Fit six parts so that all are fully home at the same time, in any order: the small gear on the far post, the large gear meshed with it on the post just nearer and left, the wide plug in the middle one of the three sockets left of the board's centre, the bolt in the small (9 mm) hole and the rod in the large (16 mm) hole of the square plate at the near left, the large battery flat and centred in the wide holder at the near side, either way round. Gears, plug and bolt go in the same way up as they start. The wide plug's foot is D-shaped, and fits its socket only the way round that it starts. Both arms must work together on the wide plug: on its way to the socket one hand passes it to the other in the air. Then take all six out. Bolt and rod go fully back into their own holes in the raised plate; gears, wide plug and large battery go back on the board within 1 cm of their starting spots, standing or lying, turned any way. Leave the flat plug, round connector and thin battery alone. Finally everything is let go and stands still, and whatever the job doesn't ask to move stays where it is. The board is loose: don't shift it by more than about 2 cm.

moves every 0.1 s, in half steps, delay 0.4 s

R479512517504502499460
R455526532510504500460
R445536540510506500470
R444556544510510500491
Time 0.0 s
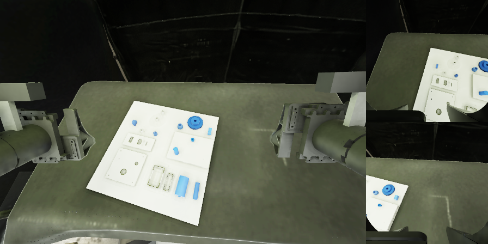C559 R553582287501567574600500499072 L431584289501567574600502497073

R451564551512518500510
R449572558514520497500
R466564544510518498500
R468562545514520497500
R467560548518522498500
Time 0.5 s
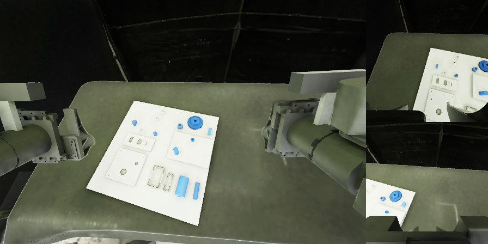C559 R543583293500560580600499501032 L431584289501567574600502497073

R456570554520522498500
R465568540512516498500
R469568537514518499500
R470566541520520498500
R460576545524522497500
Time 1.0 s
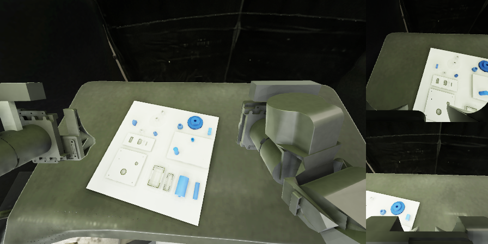C559 R533590301506550587600499494030 L431584289501567574600502497073

R468574531514516497500
R475576528514516499500
R481572528518518500500
R477580529518518498500
R479584517512514498500
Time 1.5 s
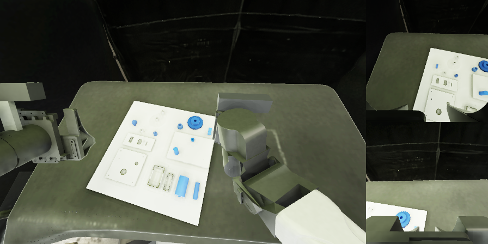C559 R523599309512539591599498488030 L431584289501567574600502497073

R487576507508510498500
R500562502508510498500
R506560501506508499500
R505564495501506496500
R504566491497504495500
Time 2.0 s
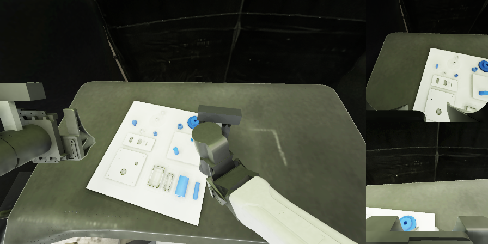C559 R516610315518529594598499482030 L431583289501567574600502497073

R506564489495504495500
R505562487494504493500
R507564486494504493500
R507568484492504491500
R509566482490504492500
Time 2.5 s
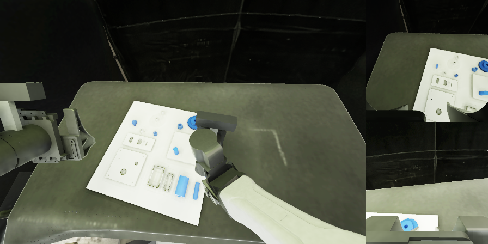C559 R516613317520523595598503479030 L431583289501567574600502497073

R510558482490502492500
R510552482490502492500
R510552482490502492500
R510554482488502490500
R510556482488502490500
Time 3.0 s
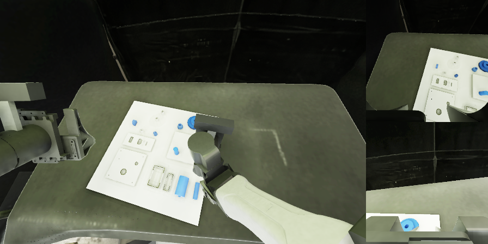C559 R515616318521521596597504478030 L431583289501567574600502497073

R510550482488502490500
R508532488493500493500
R503510495
hold
hold
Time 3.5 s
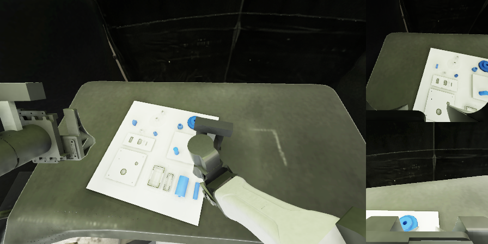C559 R515620317522522595597502477030 L431583289501567574600502497073

hold
R500496502
hold
hold
hold
R498508500
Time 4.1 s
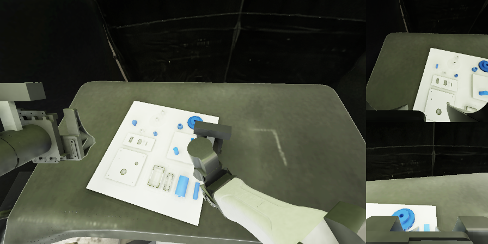C559 R516623315523524594597499477030 L431583289501567574600502497073

R498514500
R498522500
R500526498
R500526498
R498522498
R498520500
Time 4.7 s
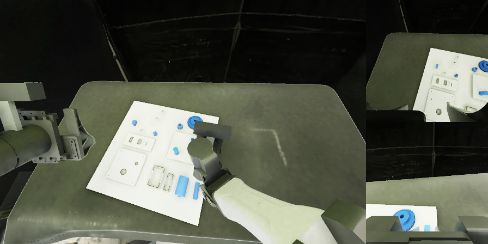C559 R516623316523523595597500477030 L431583289501567574600502497073

R498514500
R498508498
R498504498
R500504498
R500504498
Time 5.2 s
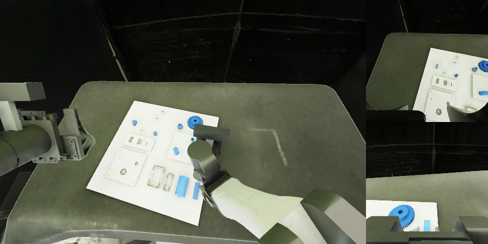C559 R516628316523524594597499477030 L431583289501567574600502497073

R500506498
R500506498
R500506498
R500504498
hold
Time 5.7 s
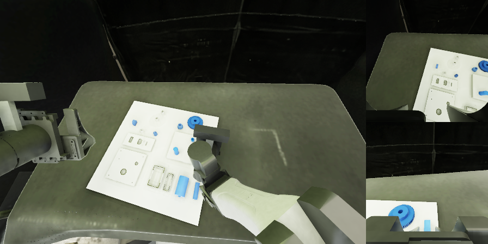C559 R516628316523523595597500477030 L431583289501567574600502497073

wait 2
R500500500498500500470
R500500500498500500470
R498500500498500500483
R500500500500500500491
R500500500500500500491
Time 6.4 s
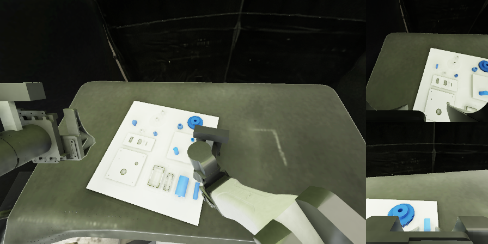C559 R516628316523524594597499477023 L431583289501567574600502497073

R500500500498500500491
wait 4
R500478500
R500458500
R500452500 L526506515494502501460
R498448502 L549512531488506500460
R494448509507500505491 L561518539484506501470
R475434507509500506491 L565538540472506502491
R456418505509500506491 L562552532464502505508
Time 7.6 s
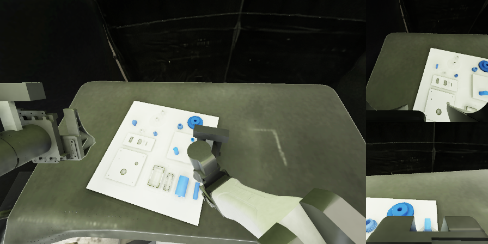C559 R516628315523526594597497477010 L432583289501567574600502497067

R444404503512502508491 L563554530460504506500
R429402500514504509491 L561556520456504507500
R428416496512506508491 L556558513455504509500
R427432491507508505491 L551560510453504510500
R453450491505508503491 L534556495461502508500
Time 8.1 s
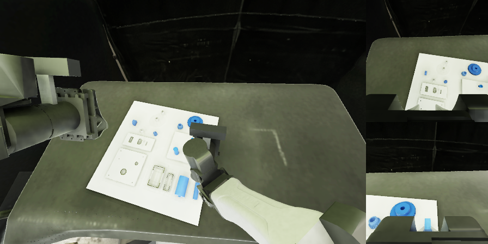C559 R513624314522528593597495478010 L445582300507570571599501488030

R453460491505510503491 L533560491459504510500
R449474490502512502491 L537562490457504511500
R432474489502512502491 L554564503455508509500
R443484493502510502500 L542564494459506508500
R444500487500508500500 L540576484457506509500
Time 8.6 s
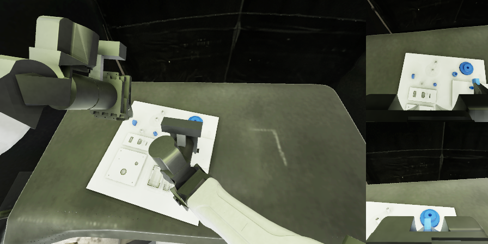C559 R497613312520525595598499480010 L457586308510580559598501482030

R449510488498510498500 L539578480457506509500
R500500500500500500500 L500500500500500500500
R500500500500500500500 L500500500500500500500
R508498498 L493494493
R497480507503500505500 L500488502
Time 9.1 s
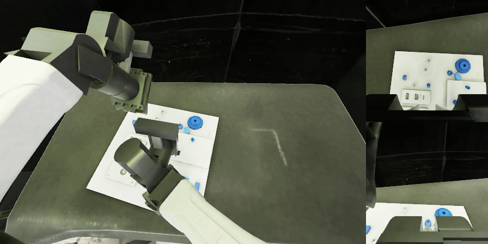C559 R483608310522524595597500477000 L466591314510588547597502477030

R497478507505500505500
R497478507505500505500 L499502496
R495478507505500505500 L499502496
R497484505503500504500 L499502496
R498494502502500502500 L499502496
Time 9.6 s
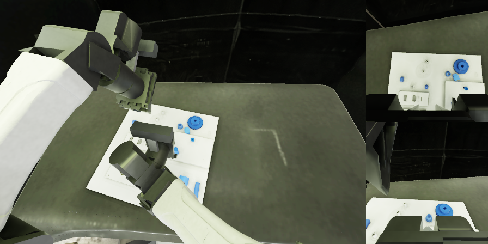C559 R482611308523525594597497477000 L468592315510588547597502476030

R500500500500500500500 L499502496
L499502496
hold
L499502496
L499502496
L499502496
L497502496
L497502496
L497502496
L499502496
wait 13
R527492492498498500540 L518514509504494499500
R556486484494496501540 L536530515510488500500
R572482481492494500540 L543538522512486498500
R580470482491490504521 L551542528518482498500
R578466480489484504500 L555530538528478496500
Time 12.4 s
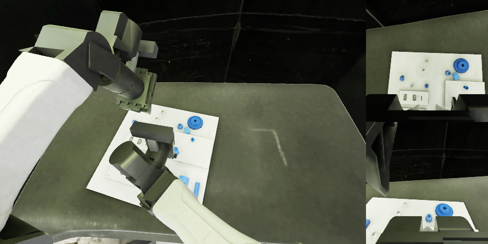C559 R482611308523525594597497477004 L467592314510588546597502476030

R578476472486480501500 L552526544532474496500
R578484470481478498500 L548520543534472495500
R575490468479476496500 L547512548538472494500
R575496466477474497500 L544510546538472494500
R576498464475472497500 L541512543538470494500
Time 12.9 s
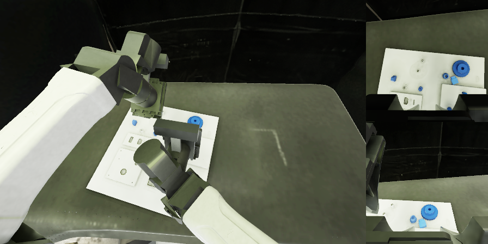C559 R497607305521530593598499478048 L474601315506588548599503484030

R576502462474470495500 L541514541538470494500
R574504460473468495500 L539518539536470495500
R573508456473468495500 L539526539536470495500
R570512455471468496500 L539534539536470495500
R570514451471468496500 L536548536534470495500
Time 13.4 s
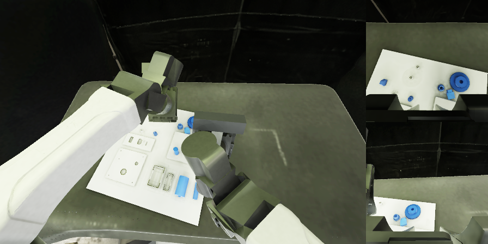C559 R515600301514538592599499485048 L481609318498581559600504497030

R539522459474472495500 L526542529524478497500
R538522457476472495500 L520556527520480498500
R543518459477472497500 L515572523516482499500
R553508459479472498500 L512586518512484500500
R548500468485478499500 L513584512508488500500
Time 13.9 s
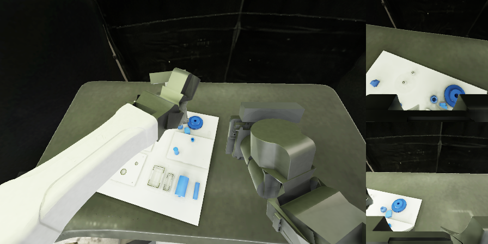C559 R533596297505548588600499495048 L487612322490570570599502512030

R529498472490476500500 L514564509508492500500
R518494478492478500500 L512542510508494500500
R517490482494480501500 L513530512508496500500
R520484486498484500500 L512530508506496501500
R514482489500486500500 L509532504
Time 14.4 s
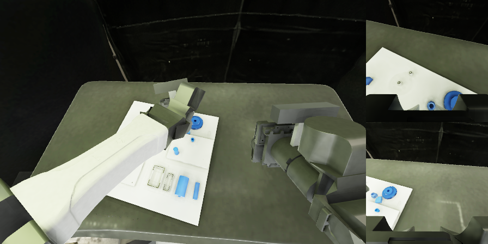C559 R546598292500558582600498502048 L488620324485566574598500520030

R508482490502486500500 L509534502
R507482493502488500500 L506534501
R509482494502488500500 L504528499
R511480496502490500500 L500512500
R509480496502490502500
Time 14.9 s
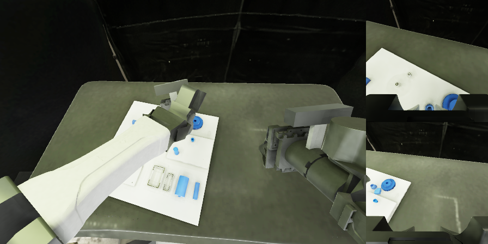C559 R551599289495562578600499508048 L489620325484563576598498522030

R504482497504492501500 L501492504
R498486498504492501500 L500494502
R494486499504492499500 L500494500
R496486499504492499500 L500496500
R496486499504494499500 L500496500
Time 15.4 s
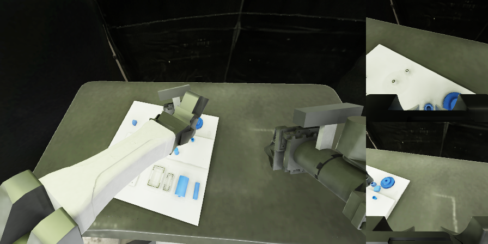C559 R554598287493563577599499510048 L490625325483563576597500523030

R496486499504494499500 L500496500
R496486501504496499500 L500496500
R498488500 L500496500
R498492502 L500496500
L500496500
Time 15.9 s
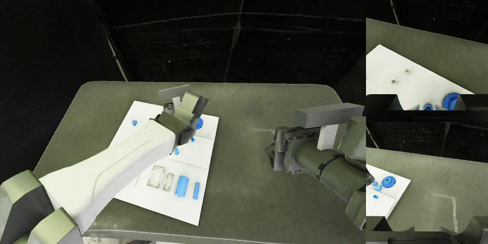C559 R553598287491563577599499512048 L490625325483563576597499523030

L500496500
L500496500
L500496500
L502504498
L502510498
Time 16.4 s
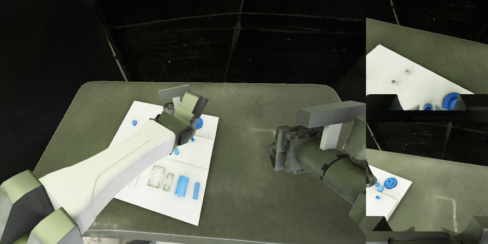C559 R553596287490561578599499513048 L490625325483563576597499523030

L502516498
L504522497
L503526495
L505530495
L505530497
L505526497
L505522497
L504524497
L503524495
L503524495
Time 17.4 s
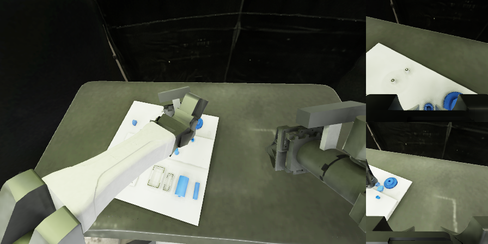C559 R553596287490562578599499513048 L490626325483563576597499523030

L503522495
L501518496
L500510498
hold
L498496502
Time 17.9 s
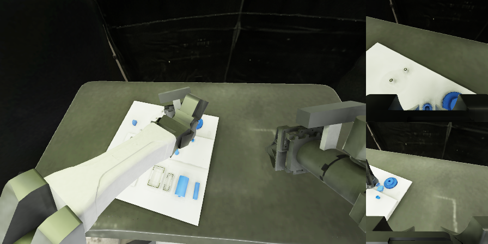C559 R553596287490562578599499513048 L490627325483563576597498522030

L498498502
hold
hold
L498498500498500500470
L498498500498500500470
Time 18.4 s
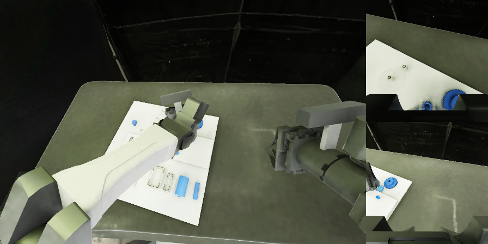C559 R553596287490562578599499513048 L490630324483563576597499522030

L498498500498500500484
L498498500498500500488
L498498500498500500488
L498498500498500500488
L498472500
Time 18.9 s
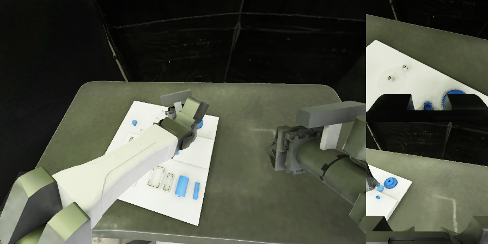C559 R553596287490562578599499513048 L490629324483563576597499522012

L498446500
L500436500
L500436500
L481430506502504500490
L464418515504508499490
L455418528508522498490
L445414542514532497490
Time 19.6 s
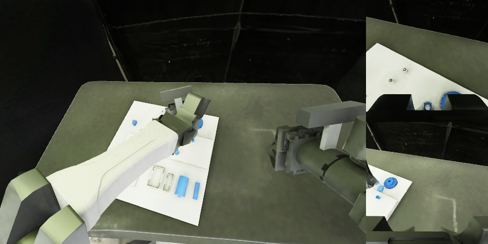C559 R553596287490562578599499513048 L491626325483563575597500522012

L446422546517542494490
L458438545520548496490
L474454544520554496490
L482458542522558496490
L484458542524558495490
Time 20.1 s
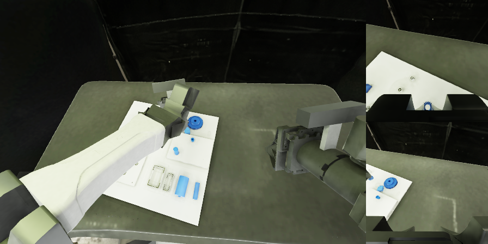C559 R553596287490562578599499513048 L483621328487564575599502516012

L482454542525552495490
L490446539525544495490
L500452531524536495490
L510462518522528496490
L510476510518522496490
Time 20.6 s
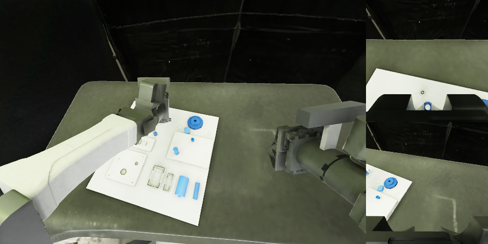C559 R553596287490562578599499513048 L474624335506563577600501491012

L506484507514516497490
L500484510512514498490
L496486511512512498490
L494494509512510498490
L493500507510510498490
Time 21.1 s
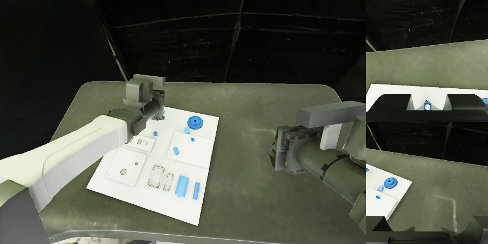C559 R553596287490562578599499513048 L472623338519558579597500476012

L497500505508508498490
L497496505506508499490
L499496504506506499490
L496498503504506499490
L496498503504504499490
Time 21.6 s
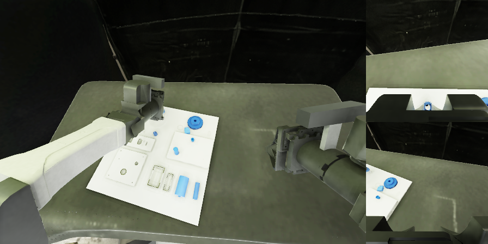C559 R553596287490562578599499513048 L472624339522556580596500473012

L496498503504504499490
L496498501
hold
hold
L500494502
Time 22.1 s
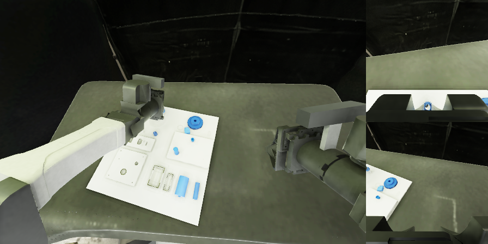C559 R553596287490562578599499513048 L472623340524555580596500472012

L500492502
L500494500
L500496500
L500496500
L500498500
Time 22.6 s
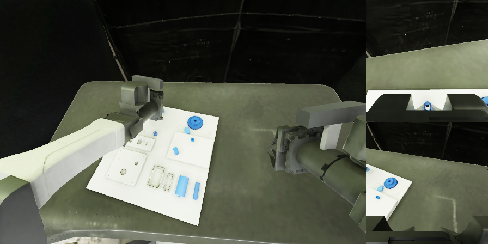C559 R553596287490562578599499513048 L472624340525554580595500470012

L498500500502502500490
L498502500
L500504500
L500502500
L500502502
L502504502
L500506500
L500510500
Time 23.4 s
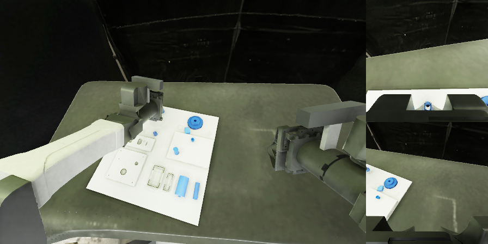C559 R553596287490562578599499513048 L472624340525554580595500470012

L500512500
L500512500
L500512500
L500514500
L500514502
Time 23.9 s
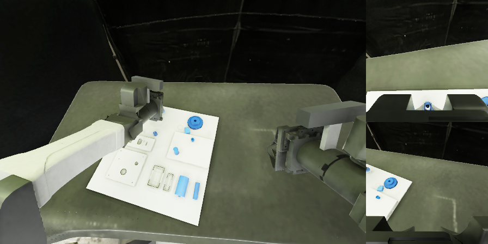C559 R553596287490562578599499513048 L472624340526553581595500470012

L500516502494500501490
L503516504492500502490
L503516505489500504490
L503516505485500505490
L501516504481500506490
L500516500479500506490
L499520494481500506490
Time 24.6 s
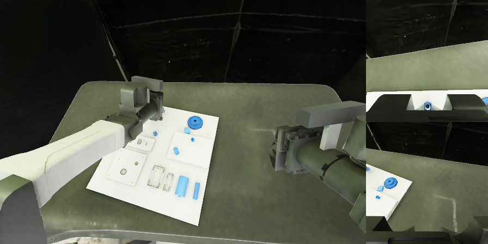C559 R553596287490562578599499513048 L472624340526552581595500470012

L498524490483500506490
L496528489485500505490
L498524492487500505490
L499520496489500504490
L499516496491500504490
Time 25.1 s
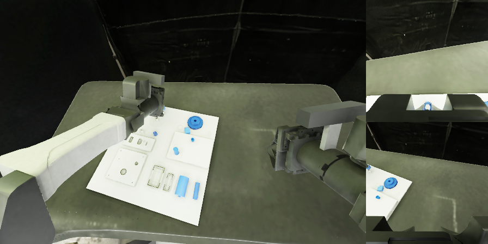C559 R553596287490562578599499513048 L473623342525556579595500470012

L499512494492500502490
L499510494
L499510494
L499510494
L499510494
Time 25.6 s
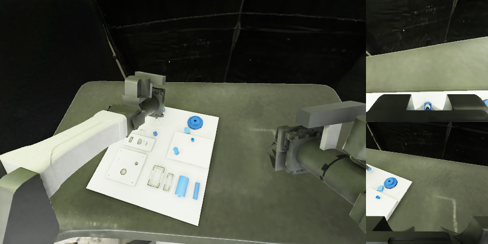C559 R553596287490562578599499513048 L472625342525560577595500470012

L499510496
L499510496
L499510496
L499510496
L497510496
L499504496
L500496498500500500490
L500486498
L500478500
L500472500
L501464504
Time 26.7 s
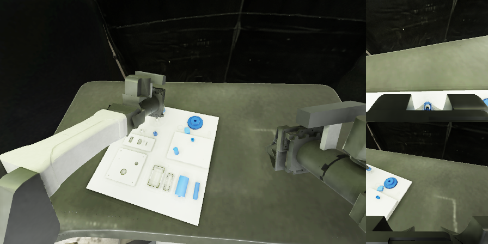C559 R553596287490562578599499513048 L472625342525560576595500469012

L501464506506500499490
L502466508508500498490
L502466508508500498490
L502466508508500498490
L502466508508500498490
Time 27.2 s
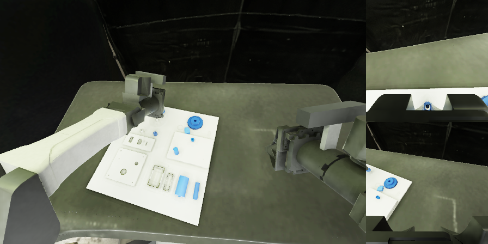C559 R553596287490562578599499513048 L472625341524563574595500469012

L502466508508500498490
L502466508508500498490
L502468508508500498490
L502468508508500498490
L502470508508500498490
L502470508508500498490
L502470510508500498490
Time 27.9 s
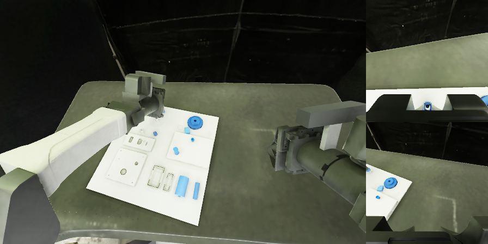C559 R553596287490562578599499513048 L472625341524563574595500469012

L502472510508500498490
L502476508508500498490
L501484506
L501494504
L501502504
L501504504
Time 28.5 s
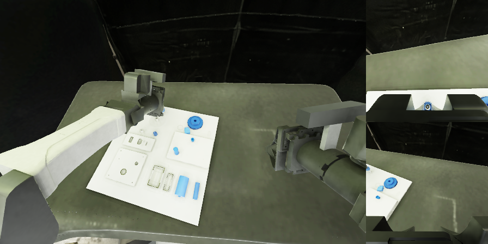C559 R553596287490562578599499513048 L472623341524562574595500469012

L501504504
L501504504
L501504504
L500504502
L500506502
L500506500
L500508498
L500510498
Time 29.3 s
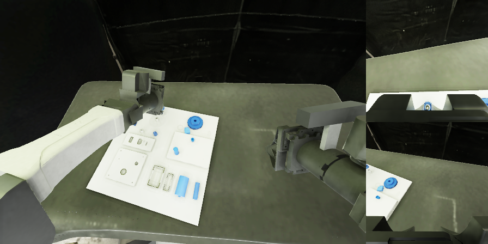C559 R553596287490562578599499513048 L472621342525561576595500469012

L499510496
L499510496
L499510494502500500490
L498510490505500497490
L499510486507500496490
L501498485511500496490
L504478497517500494490
